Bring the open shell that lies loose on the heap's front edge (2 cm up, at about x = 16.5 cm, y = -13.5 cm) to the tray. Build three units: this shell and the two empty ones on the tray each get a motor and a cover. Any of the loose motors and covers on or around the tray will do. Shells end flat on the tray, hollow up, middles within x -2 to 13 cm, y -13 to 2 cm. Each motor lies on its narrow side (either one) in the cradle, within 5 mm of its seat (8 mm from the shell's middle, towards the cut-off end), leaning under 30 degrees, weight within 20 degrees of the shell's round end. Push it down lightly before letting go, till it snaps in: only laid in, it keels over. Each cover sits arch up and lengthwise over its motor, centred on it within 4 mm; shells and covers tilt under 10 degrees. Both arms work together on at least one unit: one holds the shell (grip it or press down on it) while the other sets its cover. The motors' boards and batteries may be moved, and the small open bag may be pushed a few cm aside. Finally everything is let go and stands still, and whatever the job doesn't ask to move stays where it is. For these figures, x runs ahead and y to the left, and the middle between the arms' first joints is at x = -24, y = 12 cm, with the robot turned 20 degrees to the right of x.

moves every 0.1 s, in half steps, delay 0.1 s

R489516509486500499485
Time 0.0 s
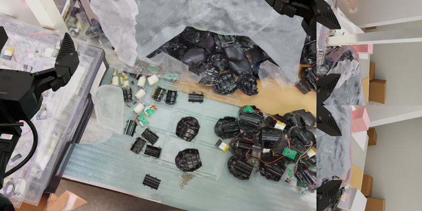C573 R563621361479529593598503521108e581643236 L448624329509529595600502491108e442650201

R480532517470502497485
R470524518470502497473
R468522512470502497480e486462578
R469526504470506497473e534454572
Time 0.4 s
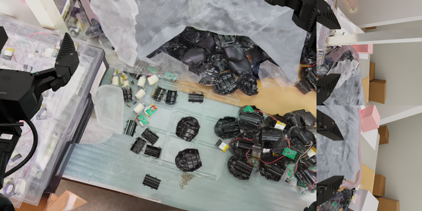C573 R557629363481550585598505519083e579639247 L448624329509529595600502491108e442650201

R482528497469508495481
R478536484463510495474e531452563
R472540474459512496481e503454561
R466540464458512497474e468464552
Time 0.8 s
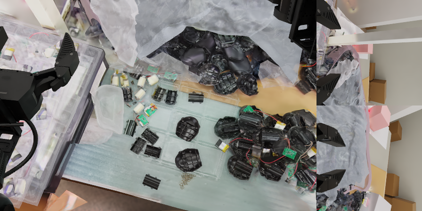C573 R552634361486564576599506513055e583632256 L448624329509529595600502491108e442650201

R460542455456514499481e517462541
R445538447457514500479e601438536
R457544442461514495487e641410539
R471548440465514491492e621398538
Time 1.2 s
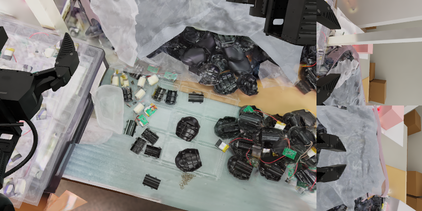C573 R541640352489581558599511502030e591622264 L448624329509529595600502491108e442650201

R473540442471514491500e577402539
R484518466485508492500
R478510469489508496500
R463514455483512502500
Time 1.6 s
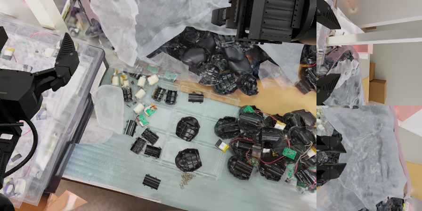C573 R536646343496590544599509491028e604607270 L448624329509529595600502491108e442650201

R471512461487508498500e507444526
R471508464487510498500e497446527
R463510455484514500500
R463506461487510501500
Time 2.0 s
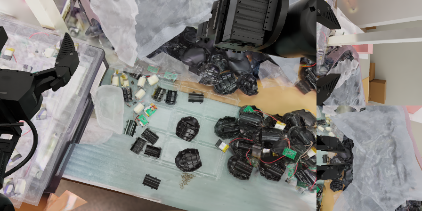C573 R528649333499594533598508481028e603598275 L448624329509529595600502491108e442650201

R459508459487510501500e479464524
R455508455486514502500
R456506459489510502500
R456506456490512504500
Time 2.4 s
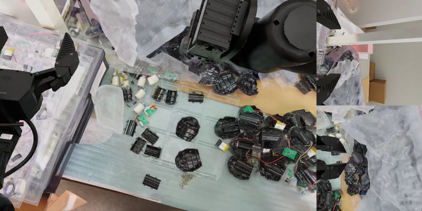C573 R521651326499597524596508472028e599593279 L448624329509529595600502491108e442650201

R451506453487516503500
R455506457489512502500e465476518
R454504460490512504500
R450506456490516504500
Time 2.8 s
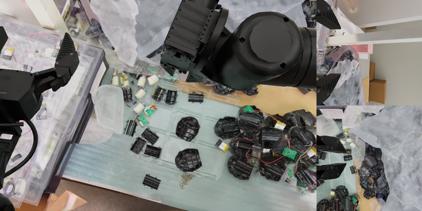C573 R511652316498599515591507460028e591590282 L448624329509529595600502491108e442650201

R455506457490514504500
R461504465493512504500
R465502472494514505500e468482509
R466504471494512502500e470476511
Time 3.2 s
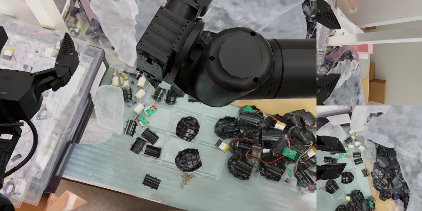C573 R502654308496600508586508449028e584589284 L448624329509529595600502491108e442650201

R474500483497510500500
R484500490
R488500492498506501500
R488502489497510503500e486482505
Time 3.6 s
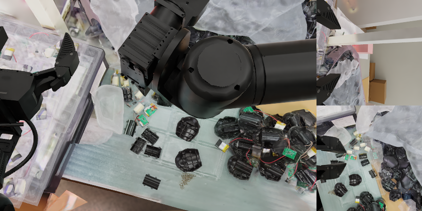C573 R499654306496600507582507444028e580586285 L448624329509529595600502491108e442650201

R484502488497508503500e484480506
R489498494500506500500
R488500492498508501500
R486500491498508501500
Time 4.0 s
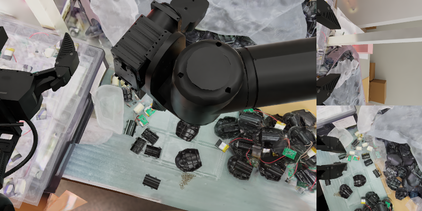C573 R496654304495600505578507438028e577585286 L448624329509529595600502491108e442650201

R488500492498506501500
R493500495
hold
hold
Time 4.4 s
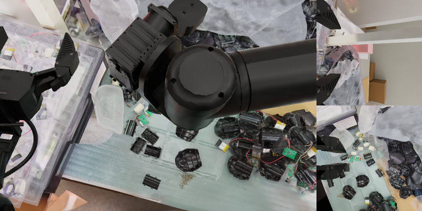C573 R495654303494600505577507436028e576586286 L448624329509529595600502491108e442650201

hold
R494516502499500498500
R491532505
R490544506497500497500
R490546506
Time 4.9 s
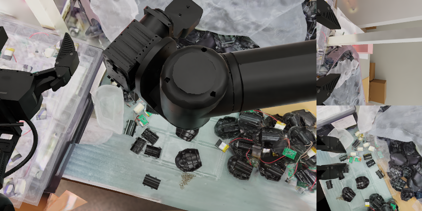C573 R493658303495600504577506436028e574587285 L448624329509529595600502491108e442650201

R488544505
R490542504497500497500
R490538504
R491536505
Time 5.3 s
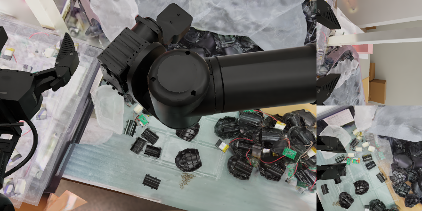C573 R491668305497600503577504436028e570591284 L448624329509529595600502491108e442650201

R493532504497500497500
R493530504
R491526502
R496524501499500498500
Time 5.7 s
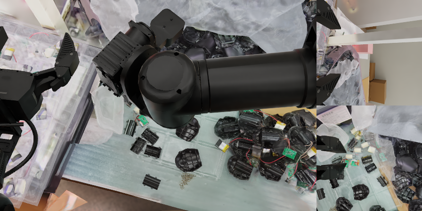C573 R489673306498600502576503436028e567594284 L448624329509529595600502491108e442650201

R497514500
R496512501499498498500
R496514501e489516494
R498514501499500498500e492518494
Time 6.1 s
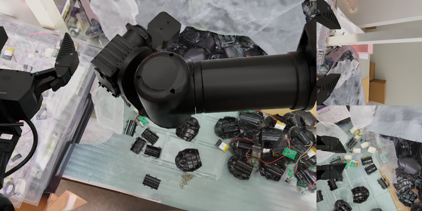C573 R489676306499600501577502436028e565595283 L448624329509529595600502491108e442650201

R496514498
R493512501499500498500
R496508501
R500504500
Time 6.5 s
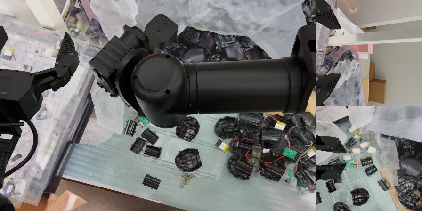C573 R488678307500600500577500436028e564597282 L448624329509529595600502491108e442650201

R500504500
hold
hold
hold
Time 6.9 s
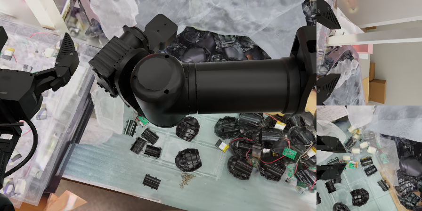C573 R488679307500600500577500436028e563598282 L448624329509529595600502491108e442650201

hold
R500514500499502498500
R501528504499506498500
R501528502
R502522499
R500514500
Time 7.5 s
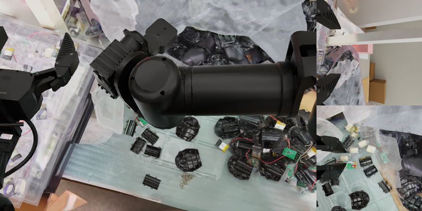C573 R488683307500600499575499434028e562600281 L448624329509529595600502491108e442650201

R501510502
R501504502501500502472
R500502500501500502472
R501500502500500500481
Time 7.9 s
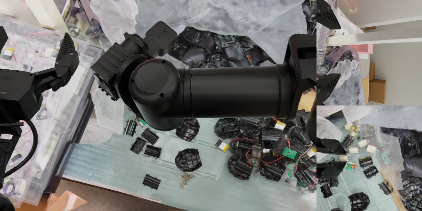C573 R488685307500600500575500434015e562600281 L448624329509529595600502491108e442650201

R503500503500500500485
R503500503500500500485
R503500503500500500485
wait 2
R501490502
R501478502
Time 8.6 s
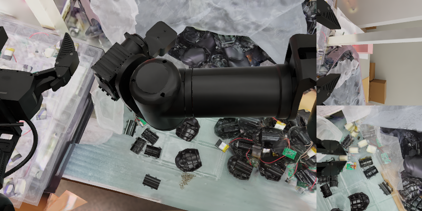C573 R488685307500600500575500434015e562600281 L448624329509529595600502491108e442650201

R502470499500496500490
R500470497500492500490
R506474492500478500490
R511478488500464500490
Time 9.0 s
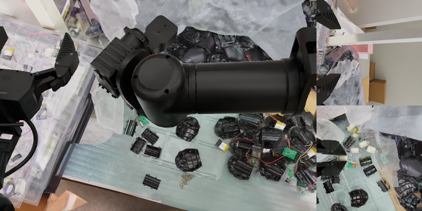C573 R489679306500600499580500441015e565597282 L448624329509529595600502491108e442650201

R518484487500460500490
R521488484500462500490
R521492484500462500490e534494502
R520496483500460500490
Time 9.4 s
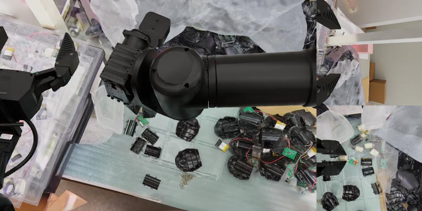C573 R493677303500600500594500466015e571594284 L448624329509529595600502491108e442650201

R520498480500460500490
R520498483500462500490
R521498484500462500490
R521500484501460502490
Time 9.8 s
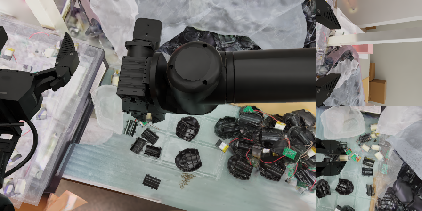C573 R497677299500600499600500495015e577592284 L448624329509529595600502491108e442650201

R521500484503460500490
R522498483502462499490
R520498483500462500490
R521500484500460500490
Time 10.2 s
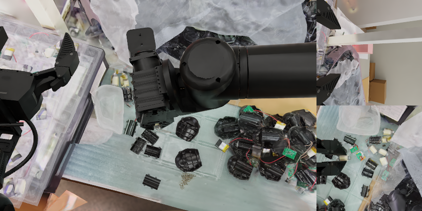C573 R501677295500600499597500524015e580589285 L448624329509529595600502491108e442650201

R521500484500460500490
R520498483502462499490
R521498484502462499490
R520500483500460500490
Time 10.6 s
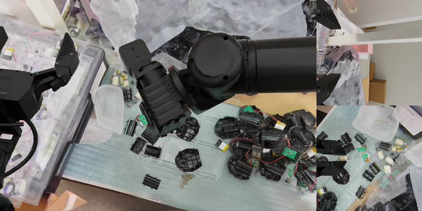C573 R505677292500600499586500551015e582586285 L448624329509529595600502491108e442650201

R521500484500460500490
R520498483500460500490
R520498483500462500490
R520500483502462499490
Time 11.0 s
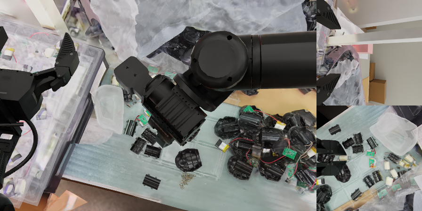C573 R508677289500600499570501571015e582584285 L448624329509529595600502491108e442650201

R520500483502460499490
R518498481500460500490
R518496481500460500490e506508498
R518498481500462500490e509512498
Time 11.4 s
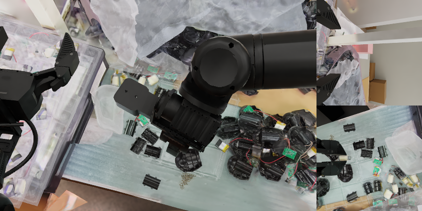C573 R513677285501600500547500588015e583583285 L448624329509529595600502491108e442650201

R516500478498462501490
R517498480498460501490
R515498481500460503490
R511498482500464503490
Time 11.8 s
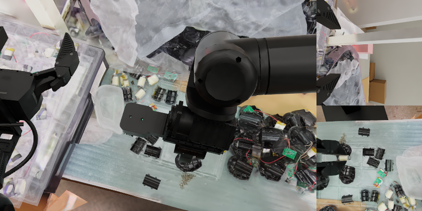C573 R518678281500600500516500599015e584584285 L448624329509529595600502491108e442650201

R507498486500478500490e500478503
R504498489500480500490e498466507
R510498496503472500490
R509498489500472500490
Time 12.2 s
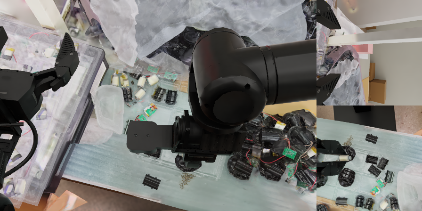C573 R520678279500600500497500600015e585582285 L448624329509529595600502491108e442650201

R508498488500472500490e504478502
R506498489500468500490e505464503
R509496495503476500490
R505498496501490502490
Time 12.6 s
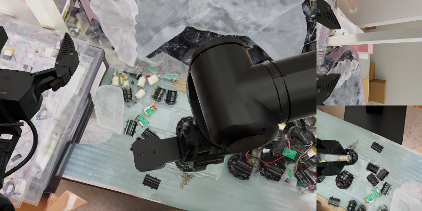C573 R521678277500600500478500598015e586579285 L448624329509529595600502491108e442650201

Re498486501
Re496486501
hold
hold
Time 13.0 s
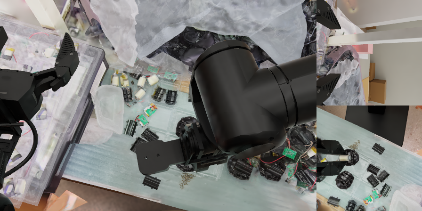C573 R521678277500600499478501597015e587577285 L448624329509529595600502491108e442650201

hold
hold
hold
hold
hold
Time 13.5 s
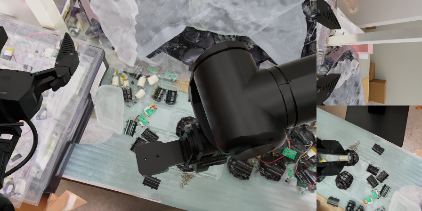C573 R521678277500600499477501597015e587577285 L448624329509529595600502491108e442650201

hold
R504504502
R507510502502502499490
R508508503e496478501
R506512500e493472504
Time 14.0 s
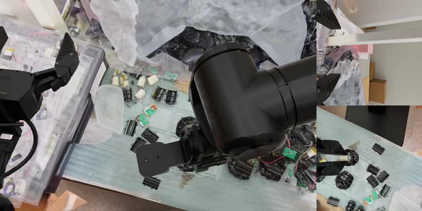C573 R522679277500600500477500597015e587577285 L448624329509529595600502491108e442650201

R504512507
R504514505
R501514504
R502512499
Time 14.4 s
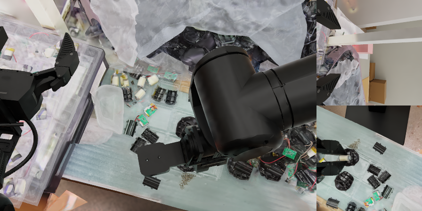C573 R522681278500600500478500597015e586575286 L448624329509529595600502491108e442650201

R502510499e493488501
R500508500e493484501
R503506503
R503506503
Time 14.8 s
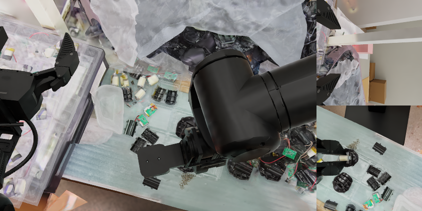C573 R522683277500600500478500597015e585574286 L448624329509529595600502491108e442650201

R500508503
R500508503
R500500500
hold
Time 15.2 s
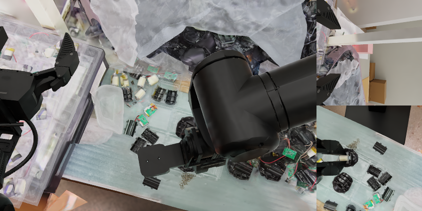C573 R522683277500600500478500598015e585574286 L448624329509529595600502491108e442650201

R500498500
hold
R500498500500500500514
R501498502500500500507
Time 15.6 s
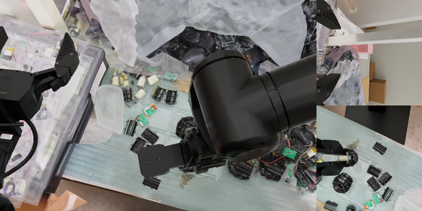C573 R522683277500600500478500598016e585573286 L448624329509529595600502491108e442650201

R498482501500500500505
R496466498
R474470491501510502500
R454482481501518502500
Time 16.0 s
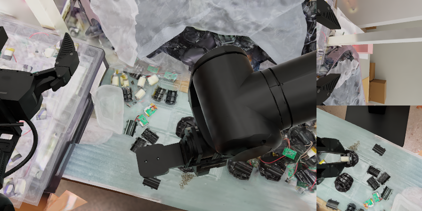C573 R520678276500600500481500598022e582572286 L448624329509529595600502491108e442650201

R449496475500520500508
R450502477500520500508
R459506480500520500510
R463508482500520500506
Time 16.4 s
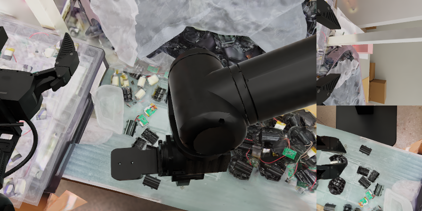C573 R510678271500600500496500600029e574573287 L448624329509529595600502491108e442650201

R469506482499520498500
R470506484499520498500
R474506488500520500500e486528499
R475506487500520500500e493536498
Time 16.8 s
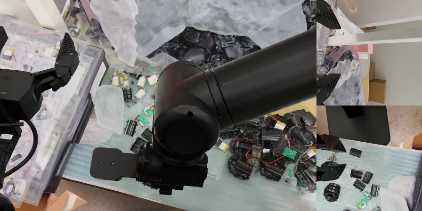C573 R504678268501600501510499599032e568574287 L448624329509529595600502491108e442650201

R474506483498520501500
R478504487498518501500
R489504494500512500500
R492504497500512500500
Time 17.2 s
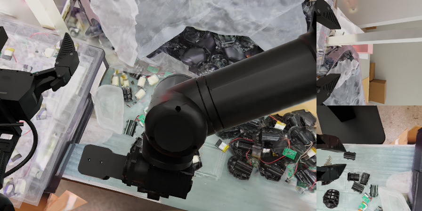C573 R500679266500600500523500597032e566579286 L448624329509529595600502491108e442650201

R489502494500514500500e503530497
R489504494500512500500e505536496
R488504489496516501500
R488502492498520501500
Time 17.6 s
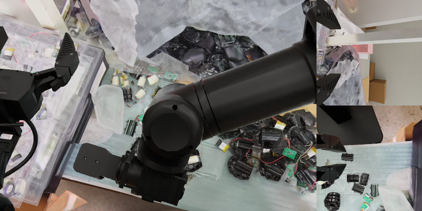C573 R498679264500600500532500595032e566583286 L448624329509529595600502491108e442650201

R493502498500514500500
R500502497e505520496
Re506518498
hold
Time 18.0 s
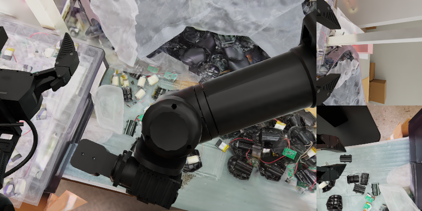C573 R497679263500600500537500593032e567585286 L448624329509529595600502491108e442650201

hold
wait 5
R498506504
R498512507
R498522504
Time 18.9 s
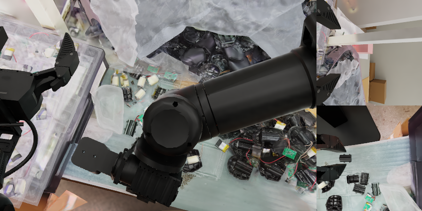C573 R497680265500600500538500593032e567587285 L448624329509529595600502491108e442650201

R499530498e502536493
R500528494e503540492
R499522493
R499512498
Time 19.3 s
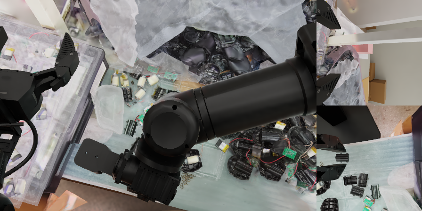C573 R497686265500600500538500593032e567592284 L448624329509529595600502491108e442650201

R499506498
R500504500500500500467
R499502498500500500467e503512497
R499502498500500500477e503512497
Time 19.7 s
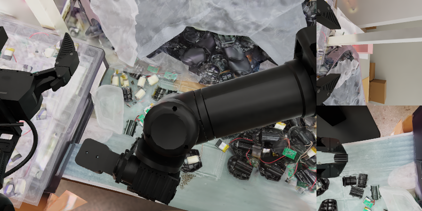C573 R497686265500600500538500593020e567593284 L448624329509529595600502491108e442650201

R499502498500500500480
R500500500500500500480
R502500499500500500480
hold
